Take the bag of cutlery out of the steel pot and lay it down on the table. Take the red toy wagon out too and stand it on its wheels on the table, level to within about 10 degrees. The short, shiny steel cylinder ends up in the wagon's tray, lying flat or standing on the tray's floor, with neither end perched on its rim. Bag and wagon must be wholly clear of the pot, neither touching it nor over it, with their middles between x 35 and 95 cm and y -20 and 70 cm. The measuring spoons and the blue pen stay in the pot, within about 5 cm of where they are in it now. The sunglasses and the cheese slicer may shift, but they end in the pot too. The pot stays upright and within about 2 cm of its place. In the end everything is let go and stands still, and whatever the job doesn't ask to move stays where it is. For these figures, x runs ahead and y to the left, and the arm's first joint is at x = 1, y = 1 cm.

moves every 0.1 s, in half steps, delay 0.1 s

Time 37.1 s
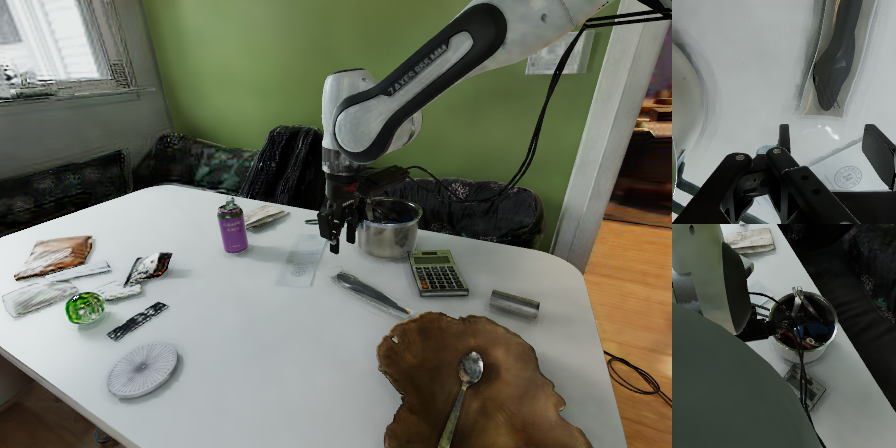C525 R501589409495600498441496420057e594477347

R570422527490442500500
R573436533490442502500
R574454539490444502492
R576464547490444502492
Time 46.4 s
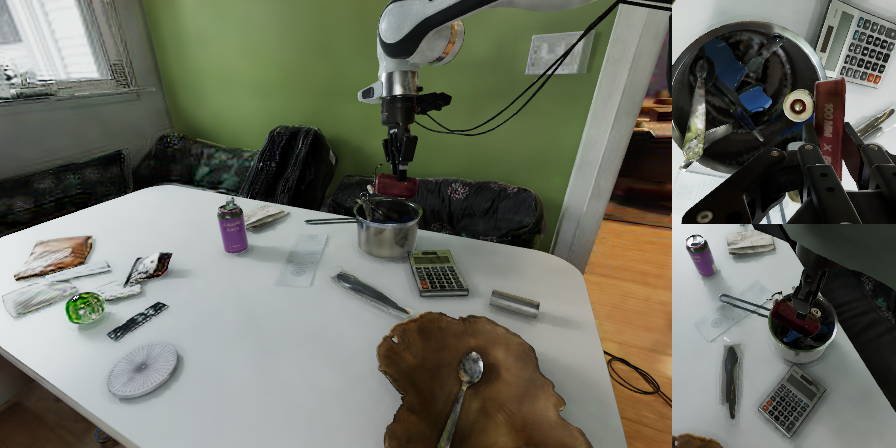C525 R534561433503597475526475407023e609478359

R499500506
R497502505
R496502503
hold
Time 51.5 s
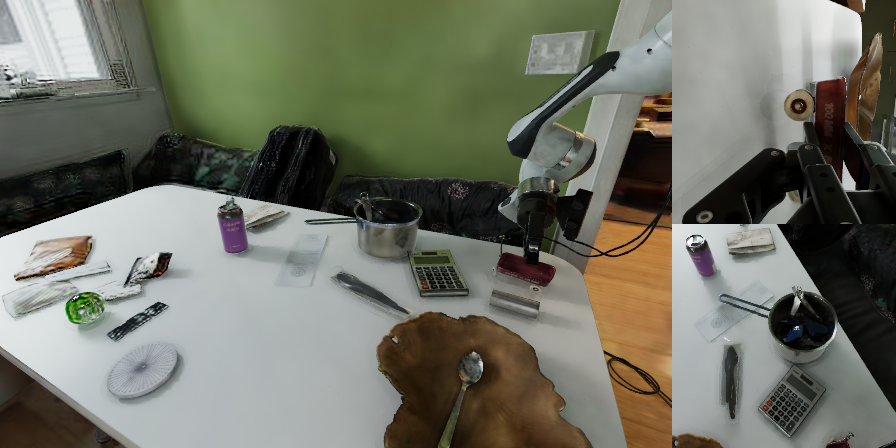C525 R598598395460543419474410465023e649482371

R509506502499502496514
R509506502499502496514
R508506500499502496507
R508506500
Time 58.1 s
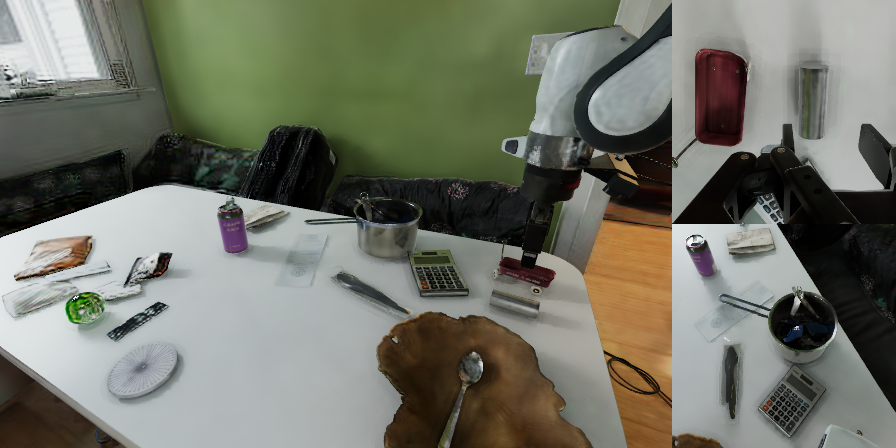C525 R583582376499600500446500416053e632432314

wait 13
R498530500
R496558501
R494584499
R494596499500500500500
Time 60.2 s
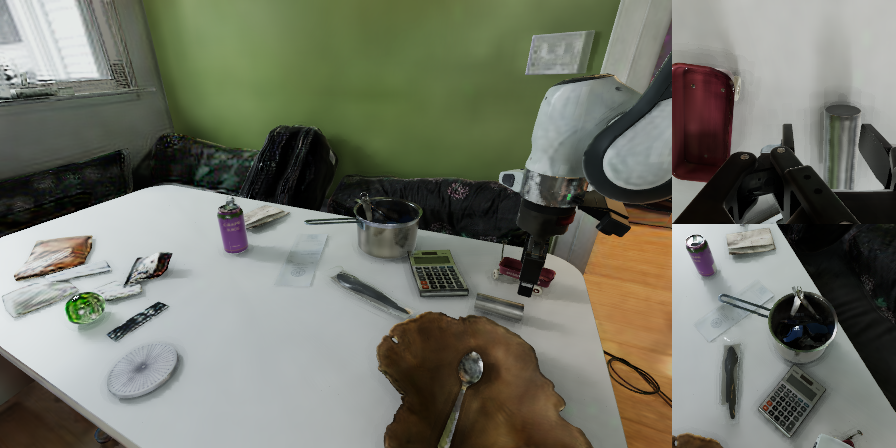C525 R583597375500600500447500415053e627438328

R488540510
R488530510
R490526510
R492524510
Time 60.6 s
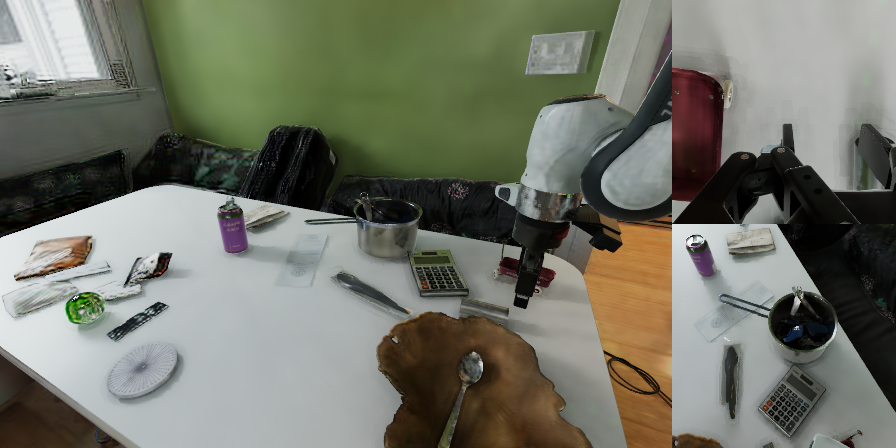C525 R583603375500600500447500415053e624442333

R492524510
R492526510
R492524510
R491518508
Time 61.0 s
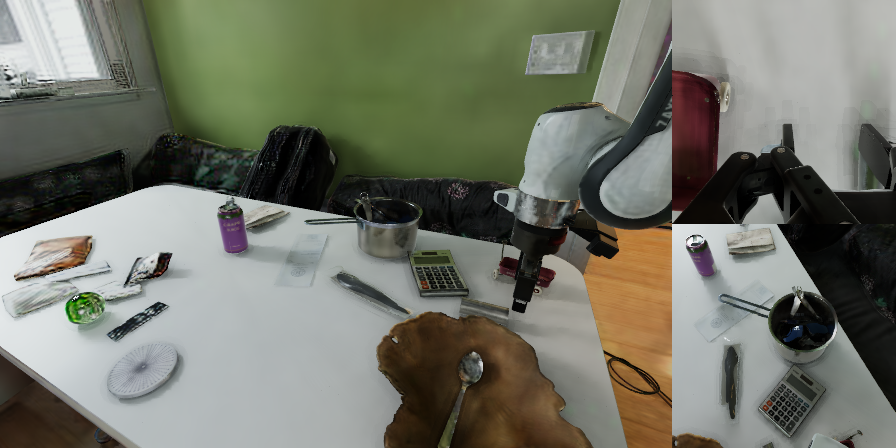C525 R583605375500600500447500415053e623443335

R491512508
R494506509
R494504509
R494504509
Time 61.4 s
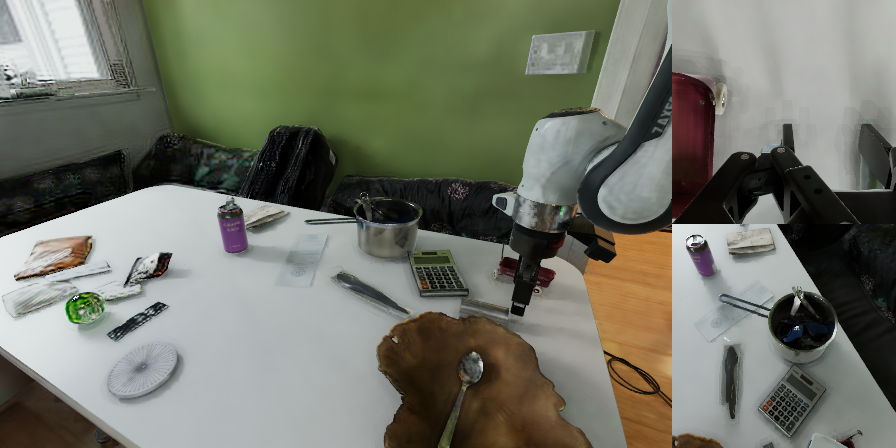C525 R582606375500600500447500415053e622444336

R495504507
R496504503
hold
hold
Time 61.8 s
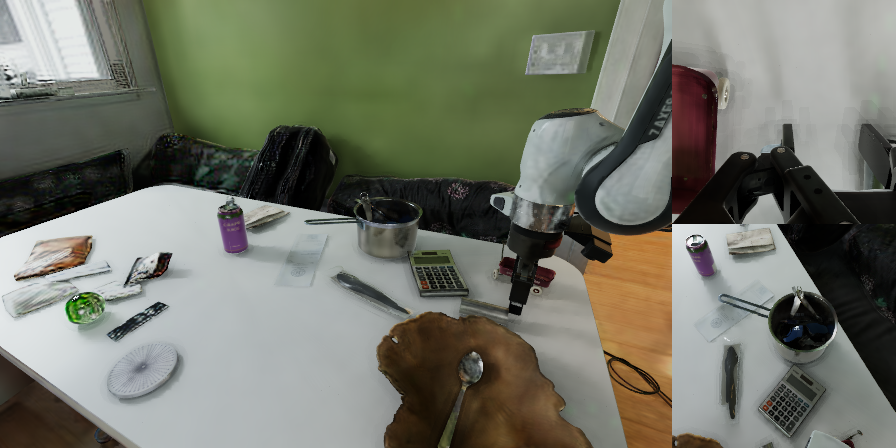C525 R582607376500600500447500415053e621445336

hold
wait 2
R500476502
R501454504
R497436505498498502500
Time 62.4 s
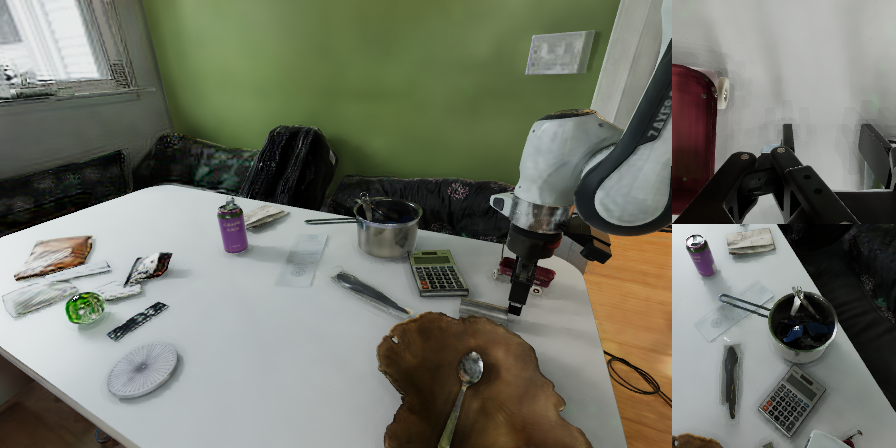C525 R582607376500600501447500415053e621444336

R496420501496498501500
R478432490487494505500
R459450479479490506500
R442470472473486509500
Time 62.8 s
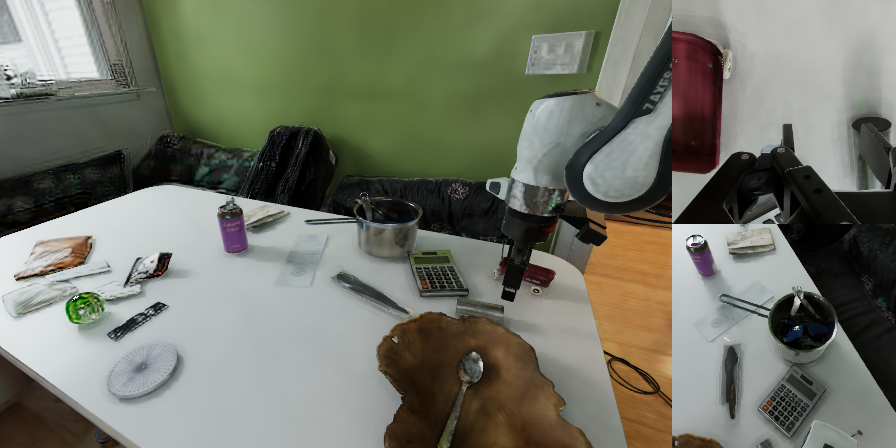C525 R577598377496600498448496415053e625441333

R434486472472486511500
R449496479477490508500
R460512481479492508500
R470526481481492506500
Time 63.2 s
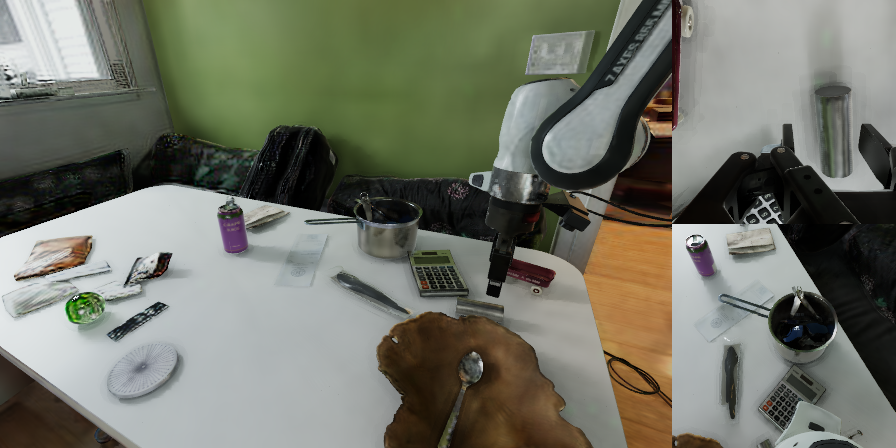C525 R568597375492599490452488413053e626442334

R478534480485494505500
R484536481487496505500
R489532484491498504500
R492522487493498503500
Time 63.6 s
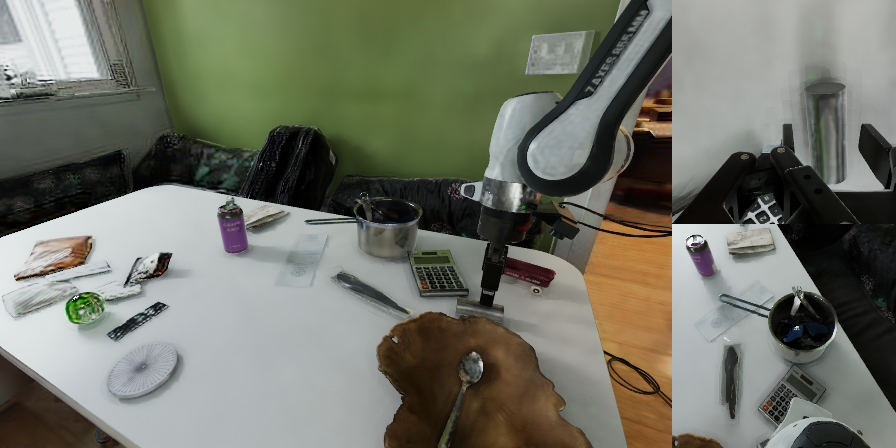C525 R566602373492599485453483413053e625445339

R493518493496496503500
R495516495
R495516495
R497518494
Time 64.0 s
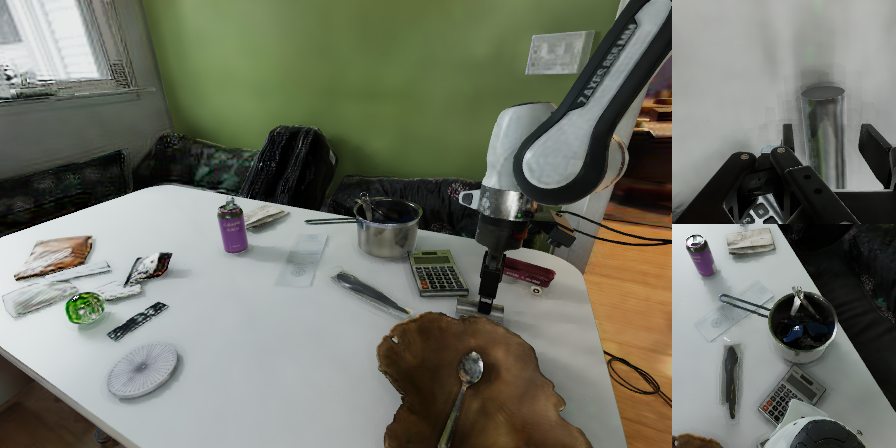C525 R565605372491598484453481414053e624447342

R497518496
R498514498
R498508498
hold
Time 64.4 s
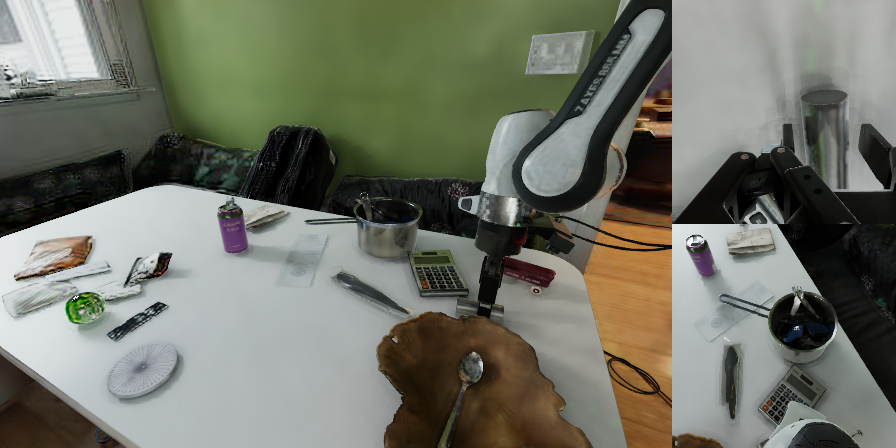C525 R565607371491598484453481414053e623449343

hold
hold
hold
R500500500500496500460
R502500500500498500460
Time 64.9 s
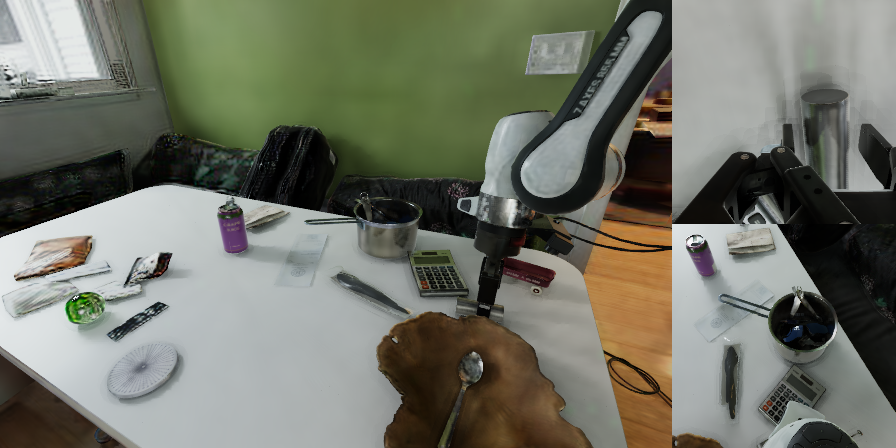C525 R565607371491598484454481413050e623449343

R502500500498500500460
R502498500498500500460
R502498498498500500466
R502498498498500500466
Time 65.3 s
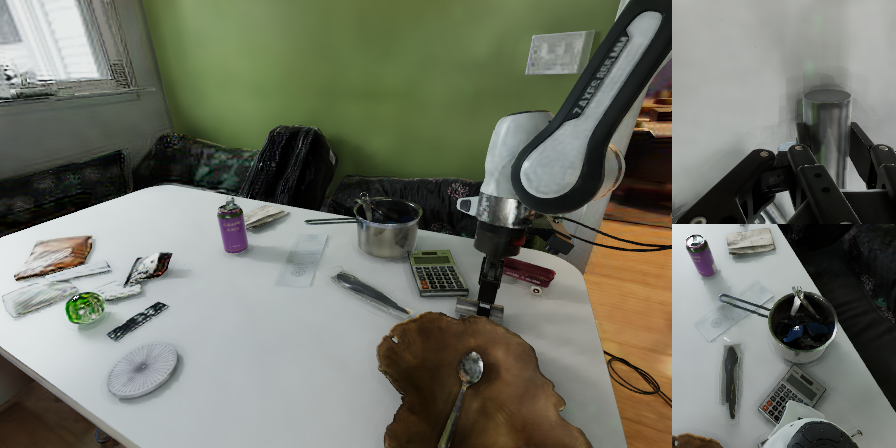C525 R565607371491598484455481413034e623449343

R502498498498502500466
R502498498
R502498498
R502498498
R502498498
R502476498
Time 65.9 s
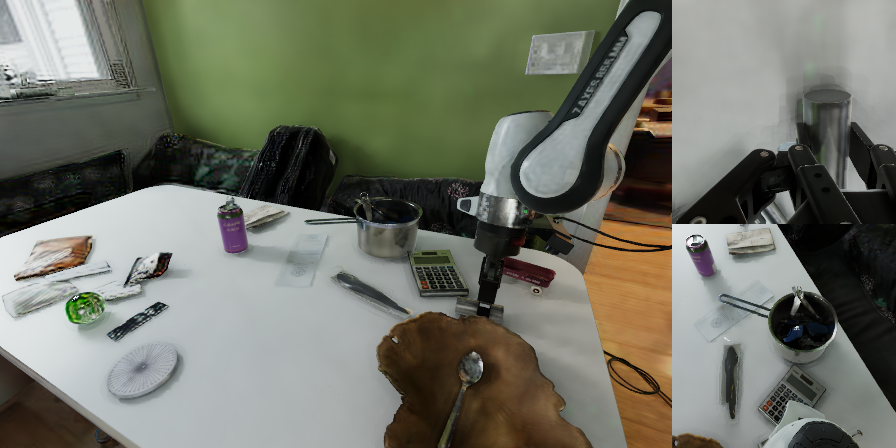C525 R565607371491598483454481413034e623449343

R502452498500502500490
R502410500502502498490
R504372499506504497490
R532358518509506492490
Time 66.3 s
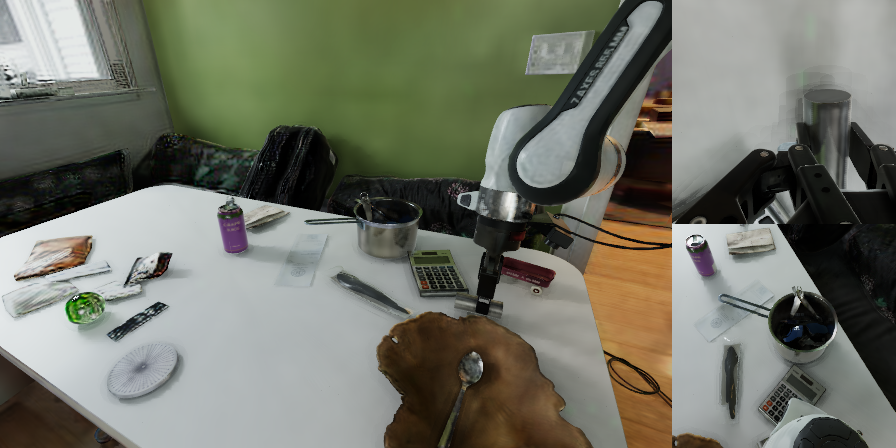C525 R563601372489598482453479414034e626445339

R564360535514510489490
R592400544516512487490
R603440548516514487490
R603472548514514489490
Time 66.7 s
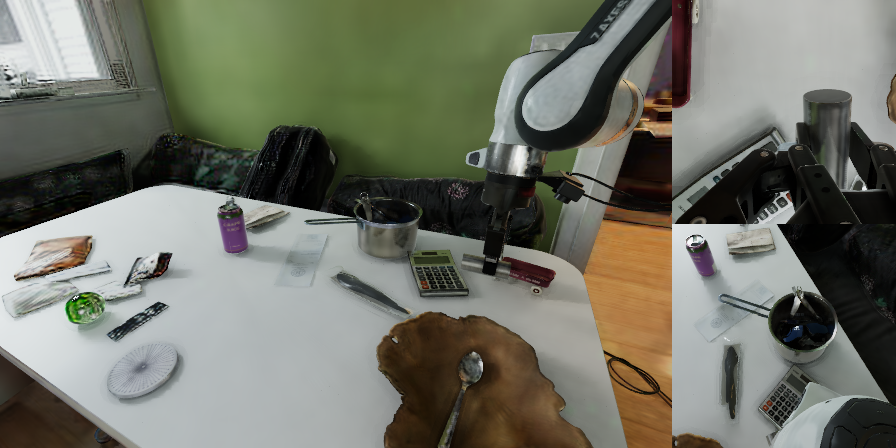C525 R571585380492599489447486416034e630437328

R577490532508510490490
R574496537511508492490
R569494542513506492490
R570494548513508492490
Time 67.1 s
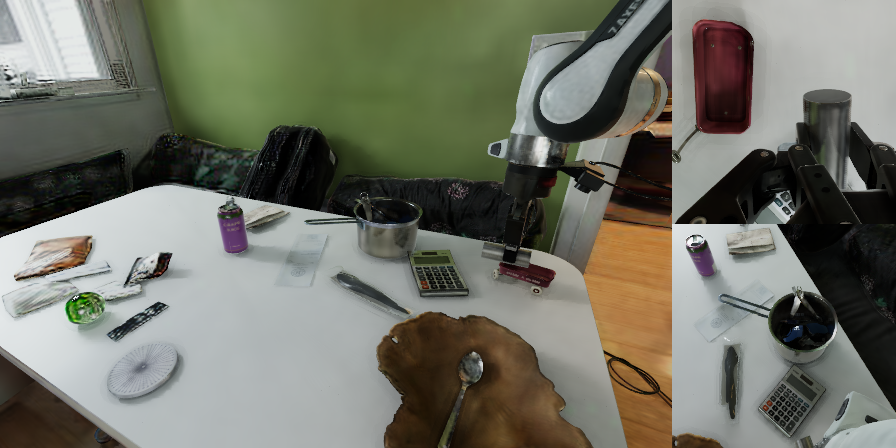C525 R581585385494599491442489419033e632436326

R554492539513506493490
R547492536513506493490
R540490531513506493490
R538492528513506493490
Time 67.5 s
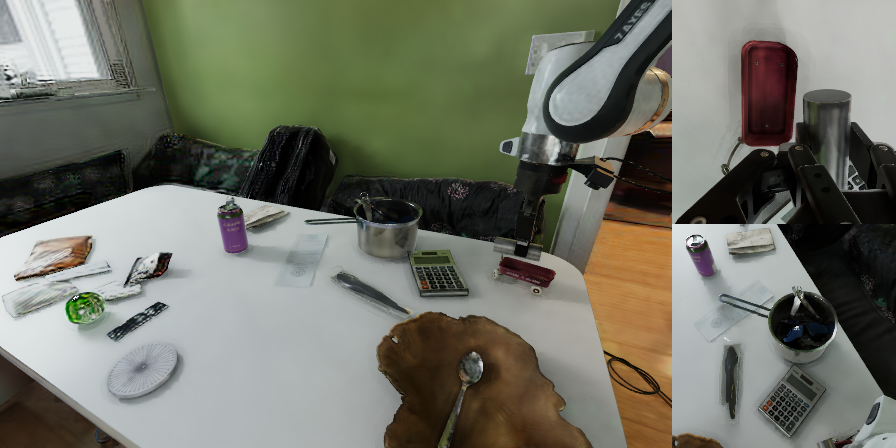C525 R589585390496600494440493420033e634436326

R533492526511506496490
R529492523511506496490
R526492520509506496490
R524492518509504496490
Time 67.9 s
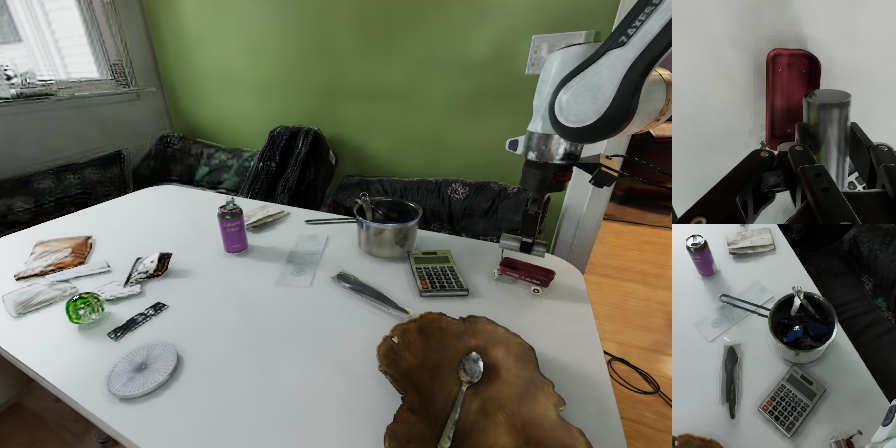C525 R592585393497600495438495422033e635436327

R521492516509504496490
R522492518509504496490
R520492519509504496490
R515492515509504496490
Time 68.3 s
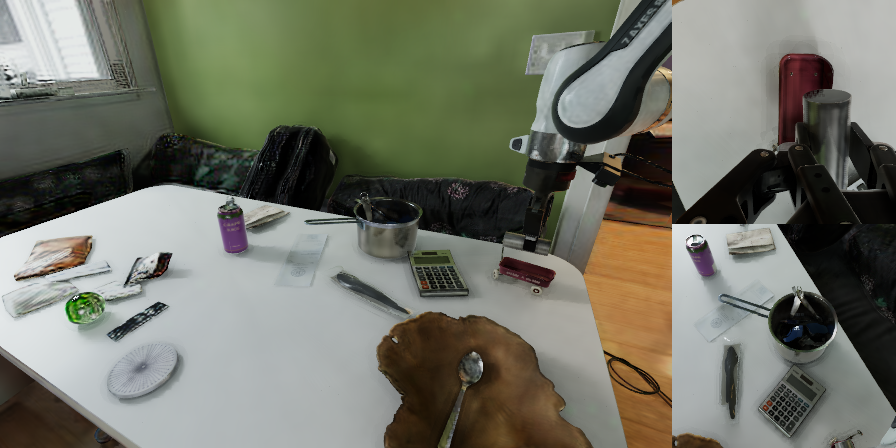C525 R595585395498600496437496422033e635436327

R510492512509504496490
R506492509509502496490
R505492507508502499490
R503492507508502499490
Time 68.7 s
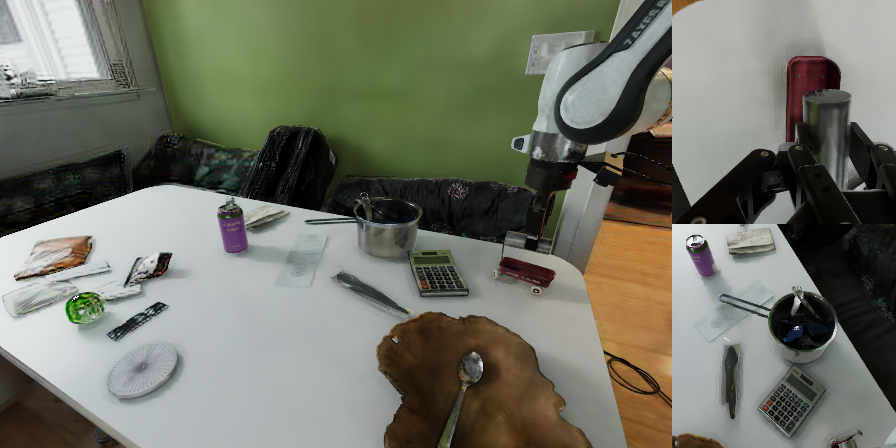C525 R596585396499600497437497423033e635436327

R505492507508502499490
R505494505506502499490
R506494501
R504494497
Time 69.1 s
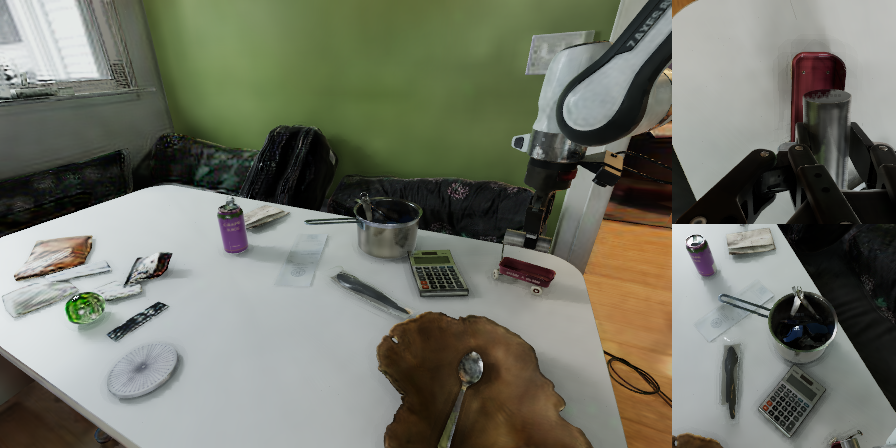C525 R596585397499600499436498423033e635436327

R504494497
R502496498
hold
hold
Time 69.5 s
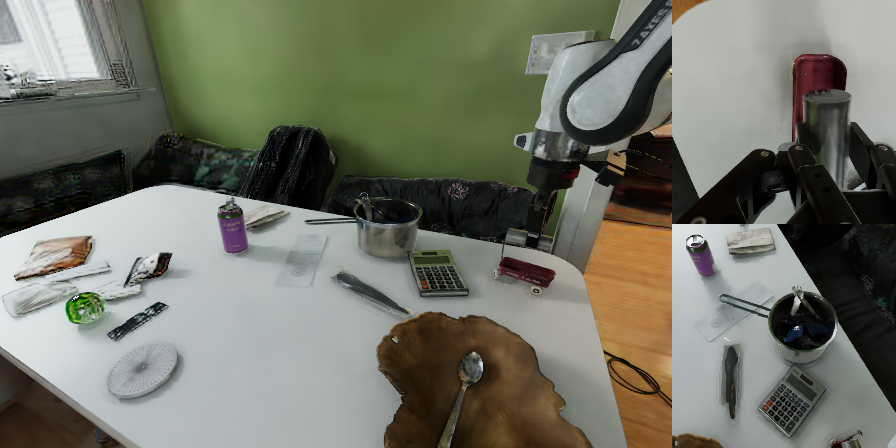C525 R596584396499600500436499423033e635435326

hold
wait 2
R500522498500504500490
R499540496500510500490
R499542496500510500490
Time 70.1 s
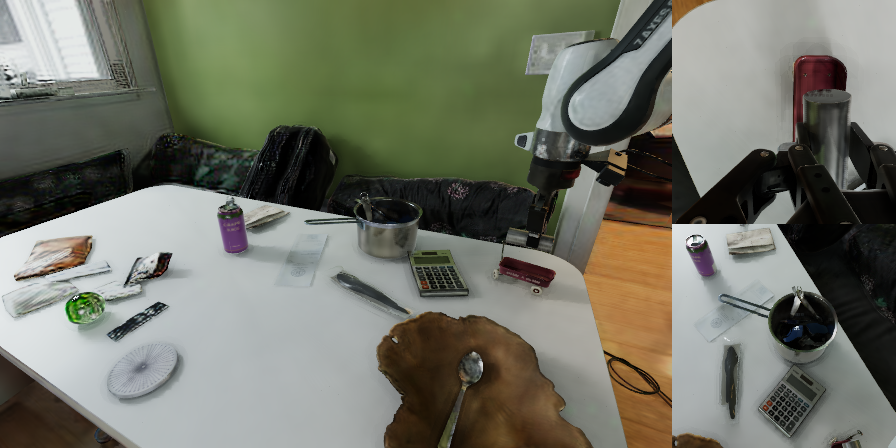C525 R597585396499600501435500424033e635435326

R497548496498508500490
R496550499498506500490
R494540501
R493538503
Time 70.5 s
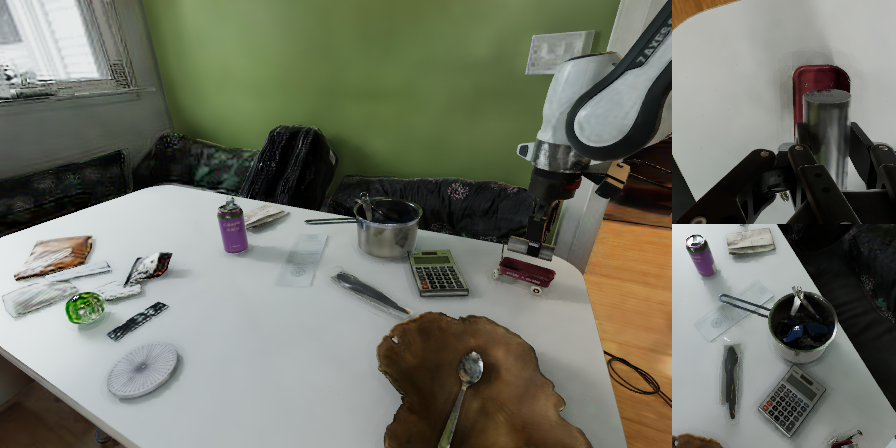C525 R598590395500600501432500427033e635437329

R493536503
R493534505
R493528507
R491528508
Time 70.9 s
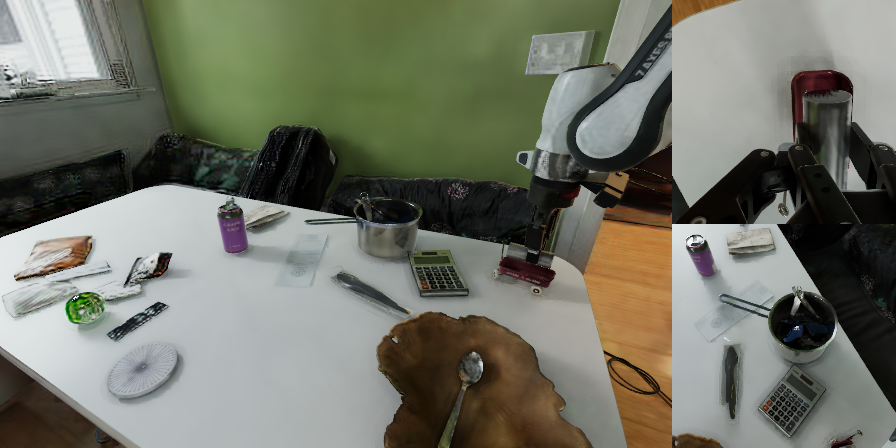C525 R598593395500600501432500427033e634439332

R492528510
R492530510
R492530510
R492526510
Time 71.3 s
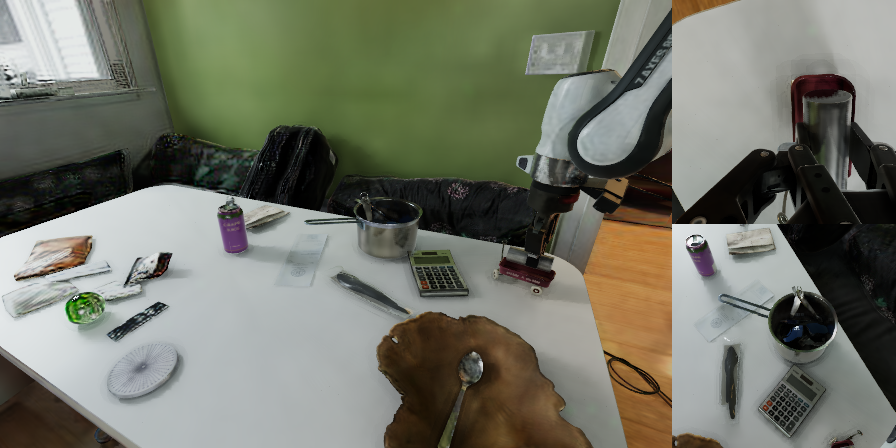C525 R598595394500600501432500427033e634439333

R490520512
R490516512
R490514512
R492512510
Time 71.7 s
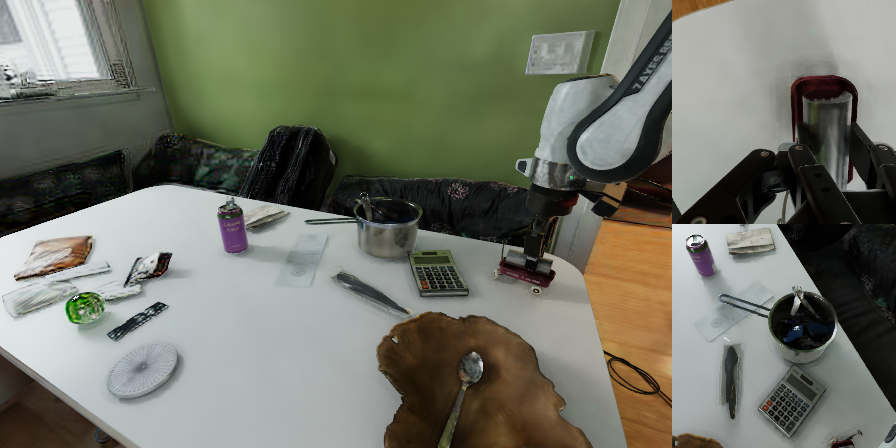C525 R597597395499600501432500427033e633441335

R495510507
R499508504
R500502502
hold
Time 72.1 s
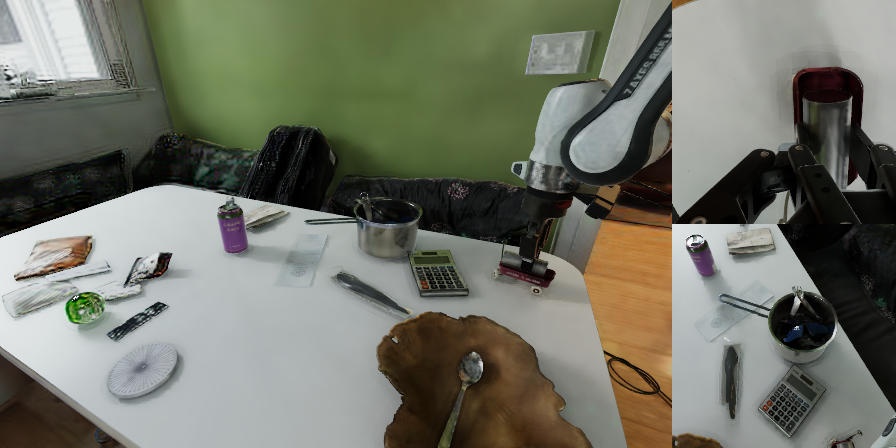C525 R597598396499600500431500427033e633442337

R500496498
R502496498
R502496498
R502496498
R502496498
R502496498
R502496498
R502496498
R502496498
R502496498
R502496498
R501496496
R501498496
R501498496
